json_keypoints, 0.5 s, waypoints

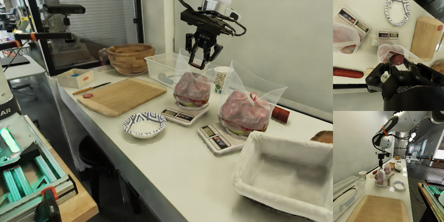R 609 -166 195, -11 25 -96, -18 95 27, 48. Camera 1 -667 416, 59 66 -47, 73 -68 -3
{"arm": {"points": [622.1, -196.3, 310.0, 615.5, -198.0, 185.4, 603.2, -133.6, 203.8]}}

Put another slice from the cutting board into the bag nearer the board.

{"arm": {"points": [621.2, -184.5, 289.1, 621.7, -191.0, 162.6, 604.8, -114.4, 184.8]}}
